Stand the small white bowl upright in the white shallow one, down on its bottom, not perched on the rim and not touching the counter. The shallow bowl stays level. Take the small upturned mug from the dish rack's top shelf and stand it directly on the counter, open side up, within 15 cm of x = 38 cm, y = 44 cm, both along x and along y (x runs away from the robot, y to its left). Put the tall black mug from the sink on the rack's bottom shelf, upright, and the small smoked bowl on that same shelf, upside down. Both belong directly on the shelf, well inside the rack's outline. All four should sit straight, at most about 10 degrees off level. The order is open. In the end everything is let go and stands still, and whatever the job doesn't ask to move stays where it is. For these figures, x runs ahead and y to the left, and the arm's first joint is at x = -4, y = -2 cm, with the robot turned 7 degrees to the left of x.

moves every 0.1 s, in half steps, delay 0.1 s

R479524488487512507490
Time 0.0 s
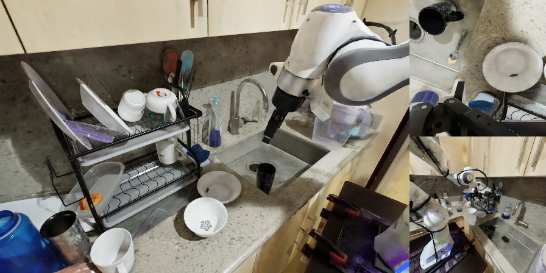C531 R551583387486596525447514416088e658490311

R458548474474524513490
R432580459458540522478
R413604449447548527487
R405622448443554528476
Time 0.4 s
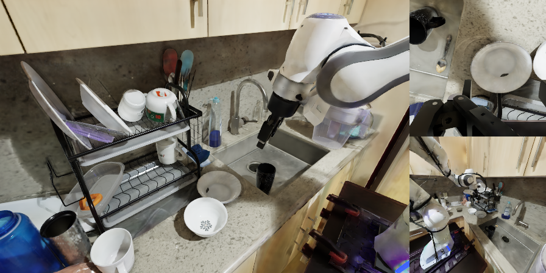C531 R544591381480597512435496424065e653488317

R405632450441554528486
R414638457447550525477
R424640462454544519487
R436636473466534515484
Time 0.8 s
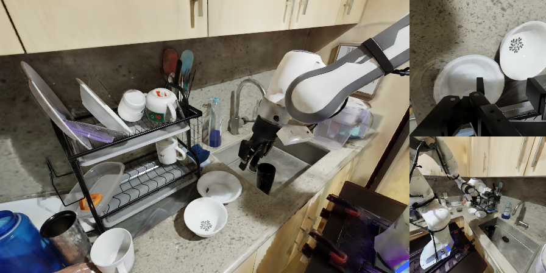C531 R531610373466594491421466449045e638487329

R442630480473526511490
R447610490481520510489
R450592497485514509500
R461558504493508505500
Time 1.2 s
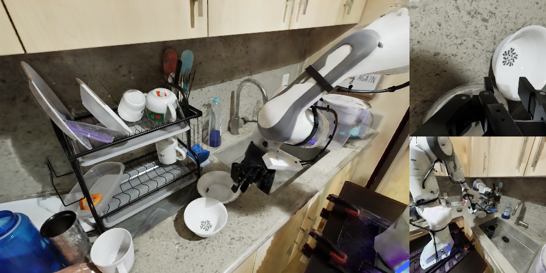C531 R526626368460590484418457464032e623489336

R471530509498504504500
R479510508
R485498507
R489496505
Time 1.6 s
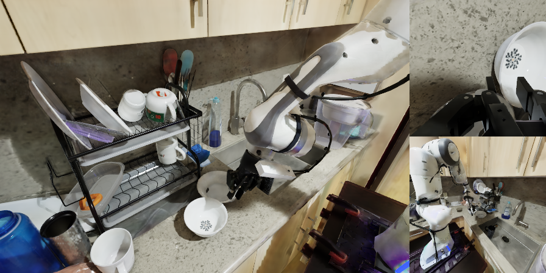C531 R523632368459589482417455467030e615491340

R492496503
R494498503
hold
hold
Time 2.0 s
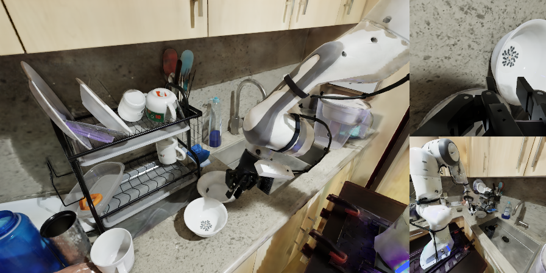C531 R522631369458589483417454467030e615491339

hold
hold
R494518499
R486534497
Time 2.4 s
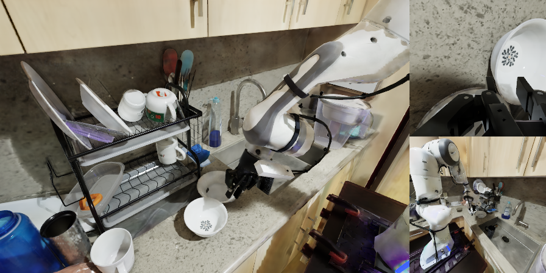C531 R521631369458589483418454467030e613492340

R479556494
R471572491
R465578490
R463578490
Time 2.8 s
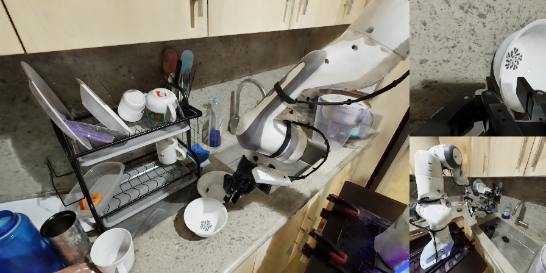C531 R519639368457589483418454467030e607495342

R465566492
R467554493
R476532496
R482516498
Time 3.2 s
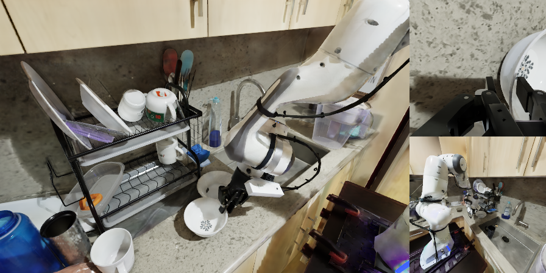C531 R515648366458589483417455467030e599500345

R490504501500500502470
R492498501500500502470
R496494500500500502473
R498494500500500502483
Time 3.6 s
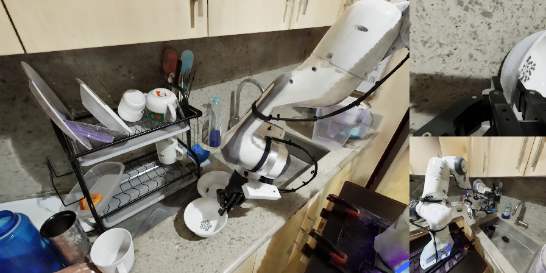C531 R514649366458589483417455466012e597501345

R500496498500502500492
R504500498500500500495
R504474498500500500495
R504448498500500500495
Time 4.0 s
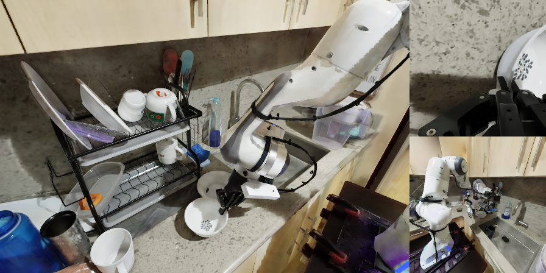C531 R513649366457589483418454466005e597501345

R506412503500498500495
R508380505498498500495
R519368528496490502495
R531372547494482501495
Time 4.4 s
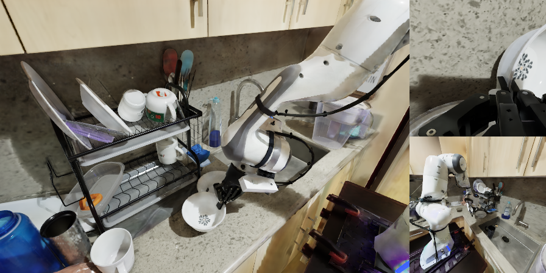C531 R511641369458589484419455463005e601499344

R546406583492472499495
R555440612492464497495
R555470630492460495495
R544488639494456497495
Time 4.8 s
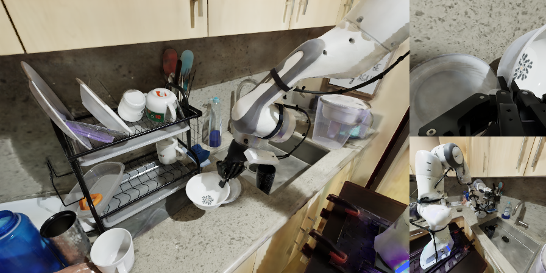C531 R515628382460589478425454452005e610494345

R533508632496460498495
R523524623496462498495
R516536596496470496495
R510538575494476495495
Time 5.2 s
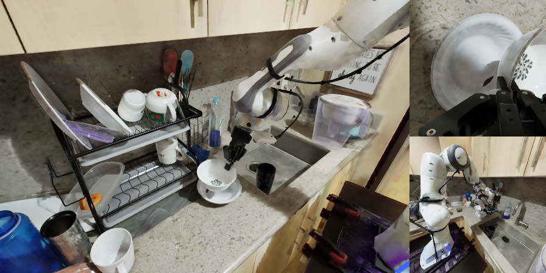C531 R522629404465589470436454438005e608498355

R506528543494484495495
R502512520494490495495
R501500506496494496495
R504490498496494496495
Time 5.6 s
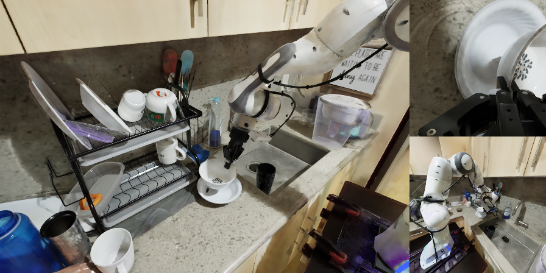C531 R522634410467589469439454436005e604502360

R506488497496496496495
R509488495496496496495
R508490497
R508492499
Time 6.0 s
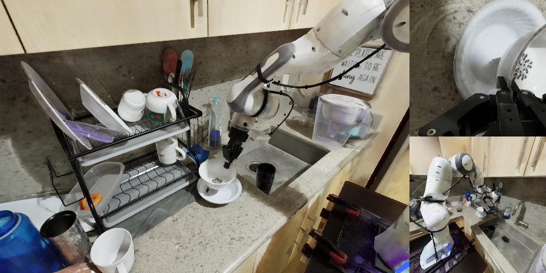C531 R522633409468589467440454434005e604502360

R506494501
R504496498
R502496498
R500496498
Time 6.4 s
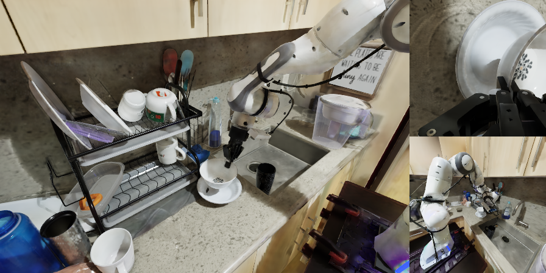C531 R522633410469589467439454435005e604502360

R500496498
R500496498
hold
hold
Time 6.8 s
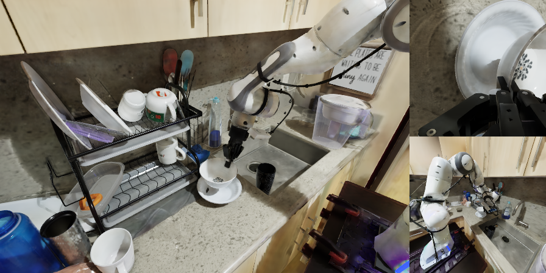C531 R522633410469589467439454435005e604502360

hold
R502502496
R502502496
R502502496
R504518498
R504534500
R504554502502500500495
R499572508
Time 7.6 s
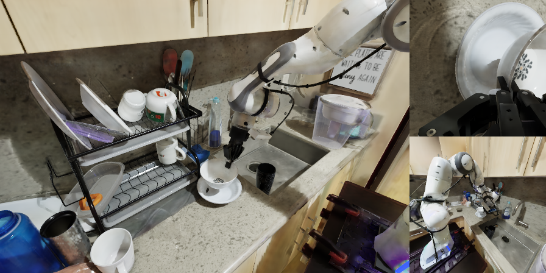C531 R523634409470589466438455436005e604503361

R497578512506500503495
R491576511506500505495
R489562511505498507495
R487550511505498507495
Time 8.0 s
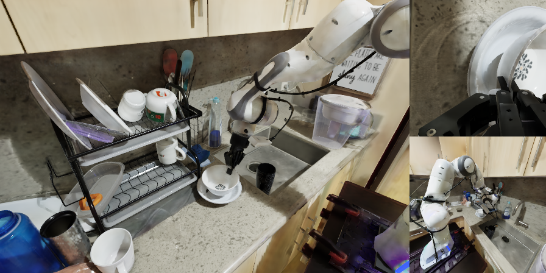C531 R525643408471590467438456435005e601505363

R486534515503500508495
R484522514503500508495
R484516516503500508495
R484514516503500506495
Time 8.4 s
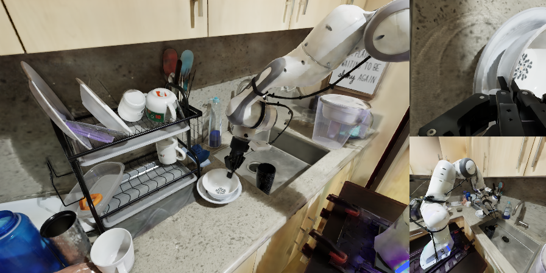C531 R525645408471590467438456435005e600507364

R482510514503500506514
R483506512503500506511
R485506512503500506510
R487508511504498504500
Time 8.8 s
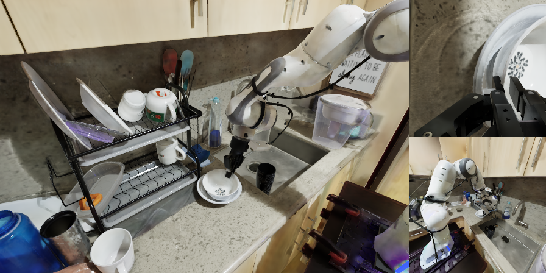C531 R524645409470590467438456435016e600507364

R489510509
R491510509
R491510509
R493510509
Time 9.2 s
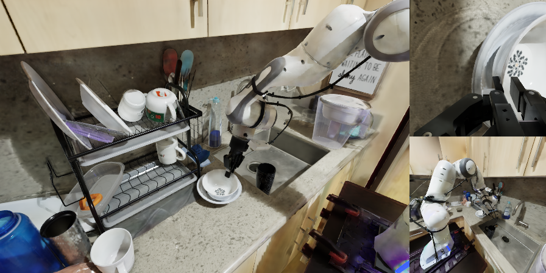C531 R524645409470590467438456435016e600507364

R493510507
R493510505
R496508504
R498506502
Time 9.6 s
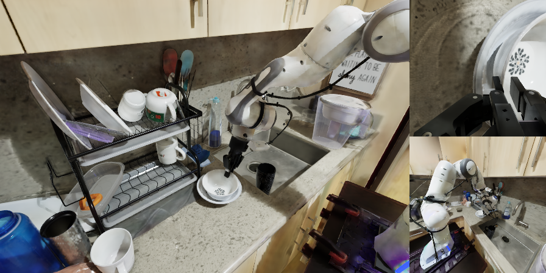C531 R523646410469590468439455434016e599507364

hold
hold
hold
hold
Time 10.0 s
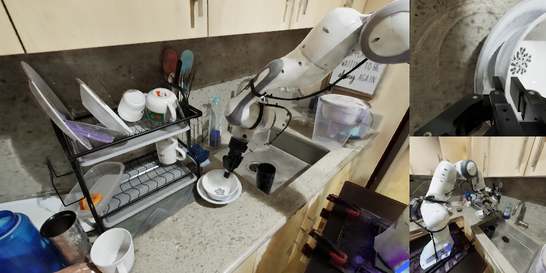C531 R523646410469590468439455434016e599508365

R507478507
R517456514
R521432496500498500500
R525410470502496498500
R519416415503490494500
R514432367505488490500
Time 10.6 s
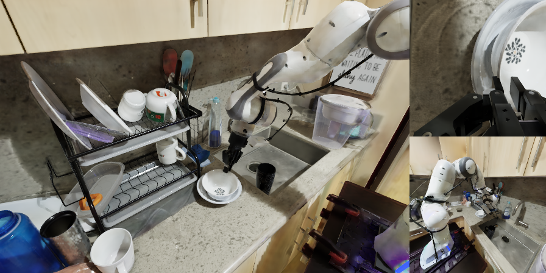C531 R522638411467590470442456432016e602504362

R508448330505486486500
R503462315507486487500
R503470317511486487500
R504474327511488487500
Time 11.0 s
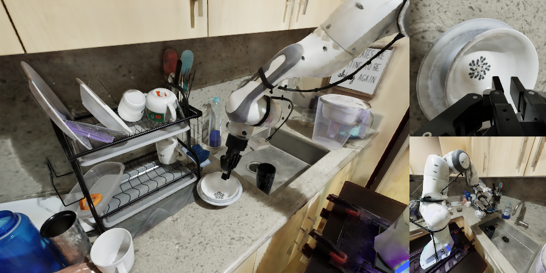C531 R517633387473591469447459426016e606498352

R501476337513488487500
R496478343513488489500
R486484348515486490500
R479488351515486490500
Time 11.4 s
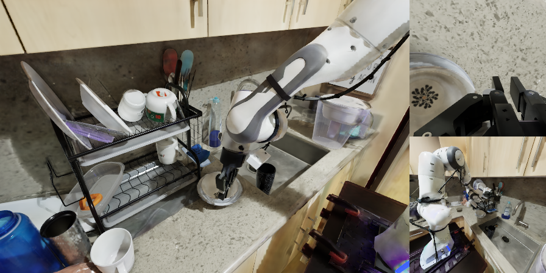C531 R512631362479594471452465420016e607495343

R471496354515486490500
R462500359515486490500
R452506364515484490500
R437514371515484490500
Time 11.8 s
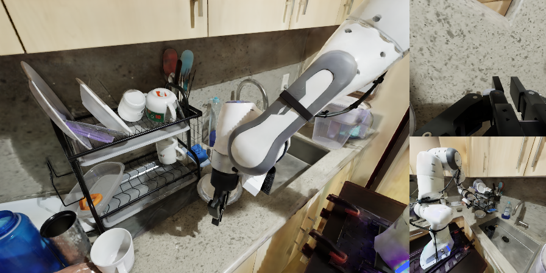C531 R507630342485596475458471414016e605495338

R427522374515484490505
R420528375515484488505
R427528390513488487505
R437526407511490487500
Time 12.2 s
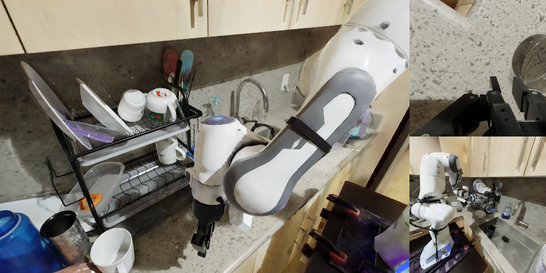C531 R497631321490598481467478408021e598499333

R459518446507494489500
R480512480507498491500
R494506503505502492500
R503502510505502492500
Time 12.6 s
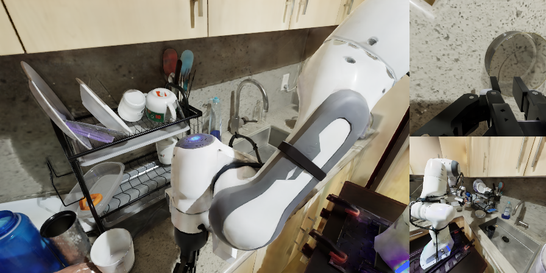C531 R490634310492598482471481406022e591503330

R509500511505502492500
R511500511505502492500
R509500509505502494500
R506500505504502496500
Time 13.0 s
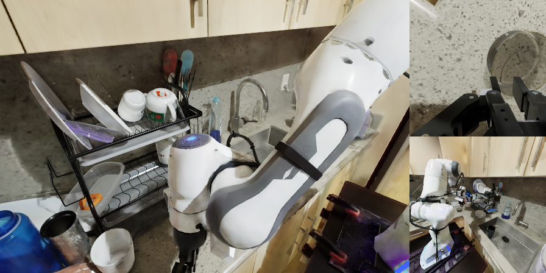C531 R490634312494598483470482406022e591504330

hold
hold
R500500496
hold
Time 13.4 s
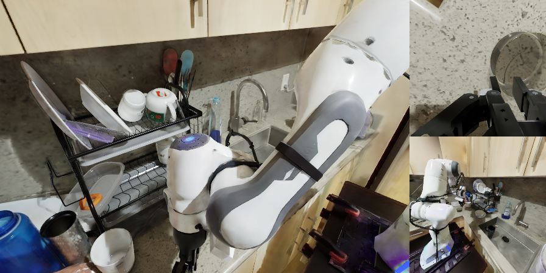C531 R490634312495599485469484406022e591504330

hold
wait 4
R500518498
R500536496
R499560494
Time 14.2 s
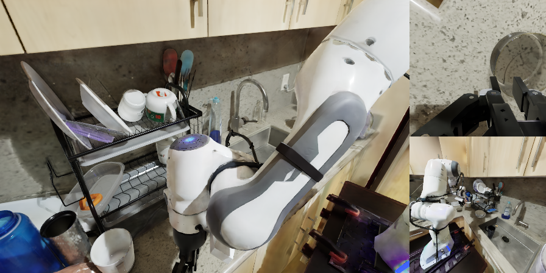C531 R491635312496599485469484406022e590505329

R495578491
R491586489
R487586489
R485574488
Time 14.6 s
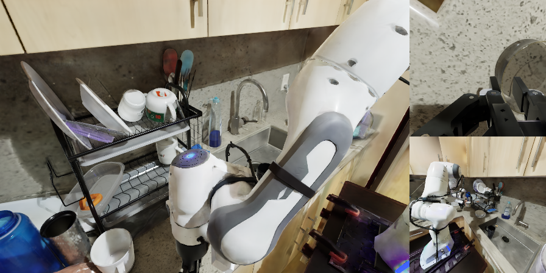C531 R492646311497599485469485406022e585508329

R483560490
R483538492
R484520494
R486508497500500504478
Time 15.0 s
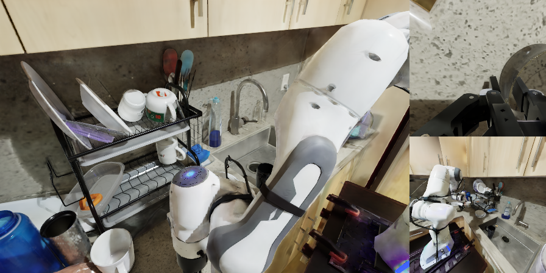C531 R491653310497599485469485406022e582512329

R488504497500500504478
R490502497500500504481
R492504497500502504491
R498508498500502502494
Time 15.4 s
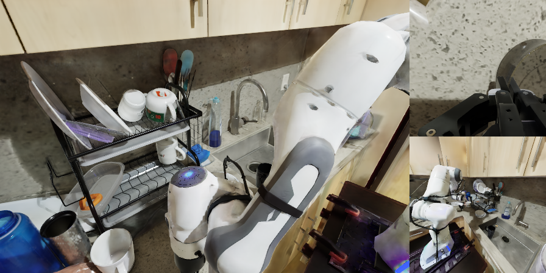C531 R490652310496599485470485406006e581513329

R502510498500502502495
R502482498510500497495
R504454500521500494495
R513424526544500486495
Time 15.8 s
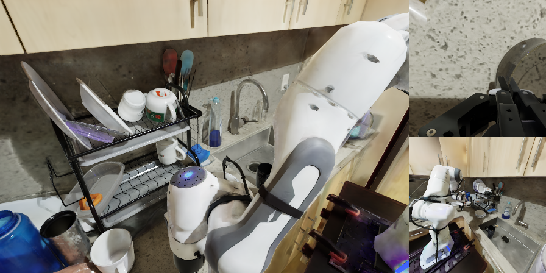C531 R489652309496599488470487405005e582512326

R523396551563502478495
R533392590577502474495
R536398616583504472495
R539412633587504471495
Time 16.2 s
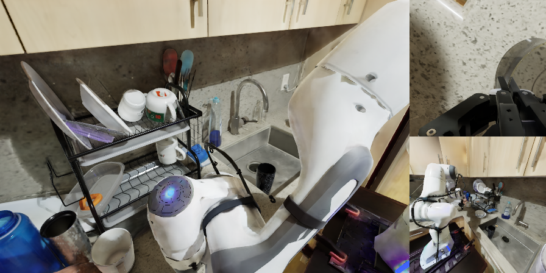C531 R492642316505598518471519406005e585510319

R540424641589504471495
R536432638589504471495
R530440634591504471495
R523456611591504471495
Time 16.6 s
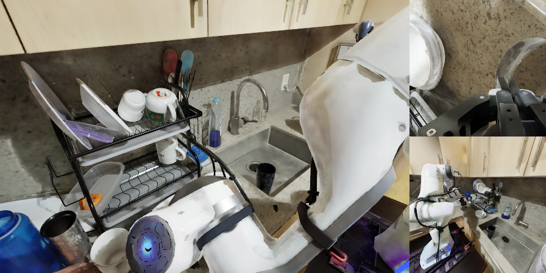C531 R499632337518579559477562425005e585512311

R517470590592504469495
R504494555581504474495
R495512526571504477495
R489522509546502485495
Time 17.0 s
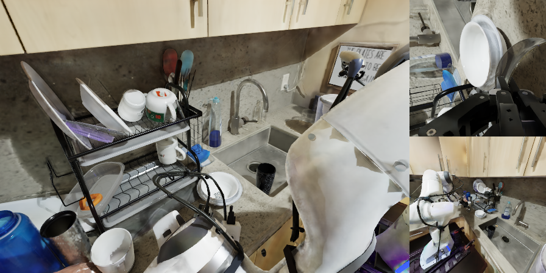C531 R503631351527540588488592462005e577526301

R488524503527504491495
R490514503513504495495
R494502503506506497495
R496498502500506498495
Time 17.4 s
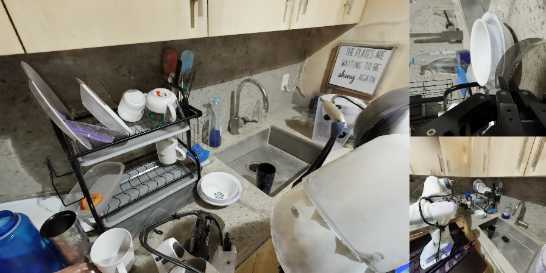C531 R502636351527528592491596474005e573538296

R500498502498506498495
R502498502498506498495
R504498500498506498495
R504498500498506498526
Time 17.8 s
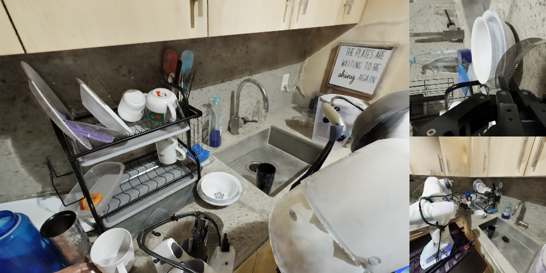C531 R501636351527527592491596474005e573539296

R504500500498506498526
R504498498482506502535
R504496496465506506526
R503494494444504514532
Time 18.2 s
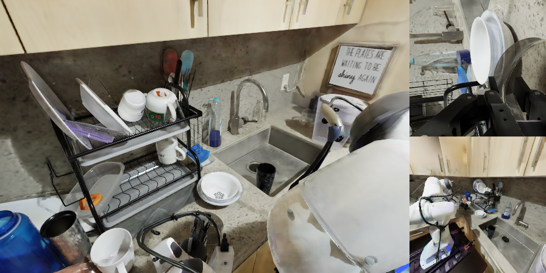C531 R501637351528531591489595471034e573536298

R507488491426502518523
R517484490415500521525
R528482487409498523516
R538486486407496525516
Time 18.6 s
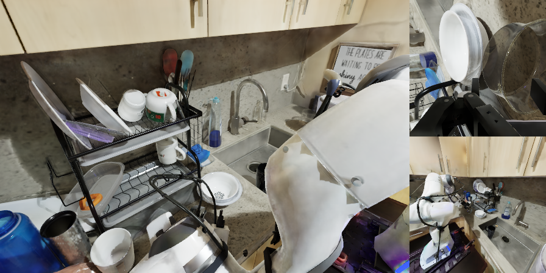C531 R497638352525558578479581446064e575527306

R542492484407494525507
R546498485409494525511
R546500485411494527505
R542502484413492527508
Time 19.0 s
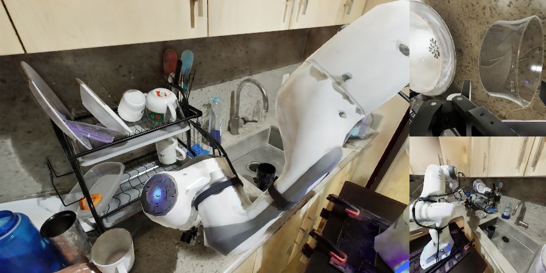C531 R497639352515589544470546417079e583511322

R540500484417492528500
R536496486429492525506
R532492485443494522500
R526488483464492516500
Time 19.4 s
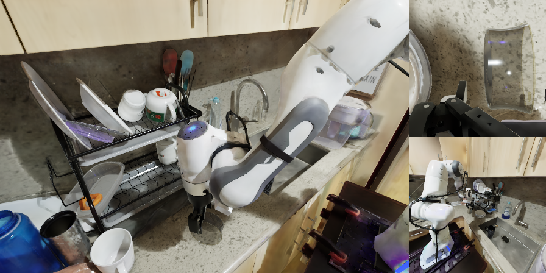C531 R499641354502600500466501406087e590505336

R522486478481492510500
R521484476493492507500
R519484476497494506500
R518484480498494504500
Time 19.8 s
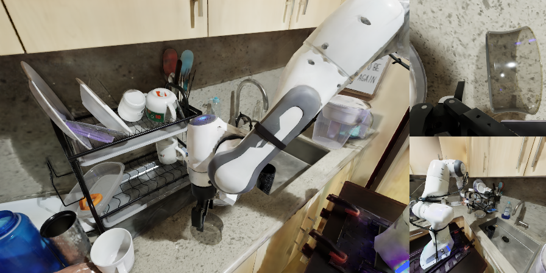C531 R499642353499600493467493406087e591504340

R520484486498496504500
R521484490
R519490496
R514496499
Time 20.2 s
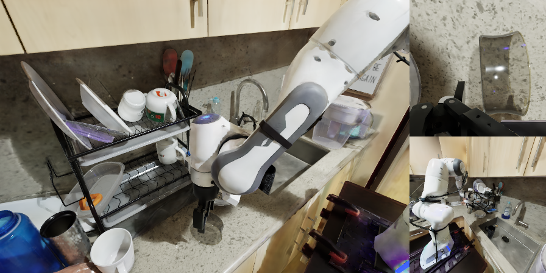C531 R501640351498600492469491405087e593503339

R506500501
hold
R496504500
R494504499
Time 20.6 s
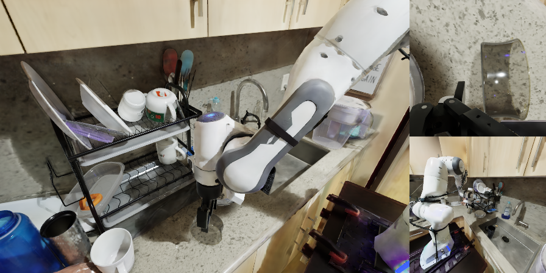C531 R503639351498600492469491405087e595501339

R494504499
R494504499
R494504501
R494504501
R494504501
R494504501
R494510501500494500488
R496514502500488500488
R496518502500482500481
R496518502500480500490
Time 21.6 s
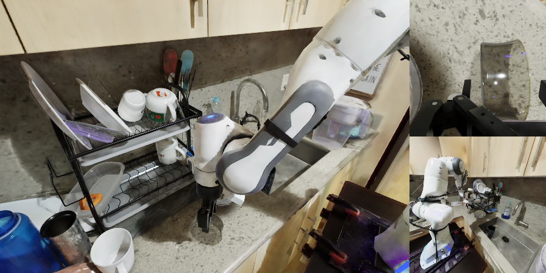C531 R503641351498600491473491404075e594502339

R496512502500486500491
R494506501500492500500
R494502503500496500460
R494500503500496500460
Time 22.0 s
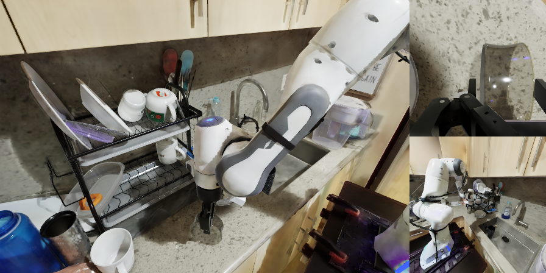C531 R503642350498600491478491403063e593503340

R496500504500498500460
R496500502500498500460
R498502500500498500460
R498502500500498500460
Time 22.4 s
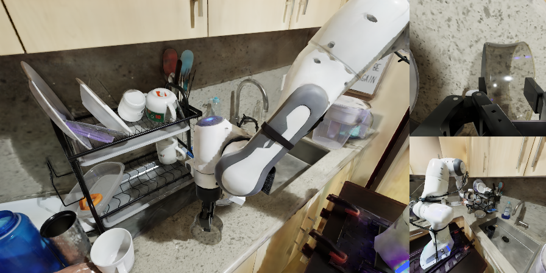C531 R502642351498600491478490403046e593503340

R498474502502498500460
R498446502
R484414518524488500490
R476386536544476499490
